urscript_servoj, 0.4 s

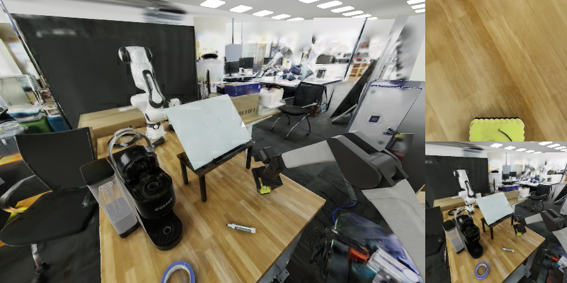R joints -25 142 98 -19 7 13, 464 -232 21, 35 -31 -89, -65 -76 1, 74. Camera 294 329 613, 60 -63 -49, -74 -67 -4
servoj([-0.4390, 2.4779, 1.7137, -0.3400, 0.1300, 0.2294])
rq_move(0)

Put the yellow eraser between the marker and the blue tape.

servoj([-0.4427, 2.4958, 1.7242, -0.3104, 0.1280, 0.2211])
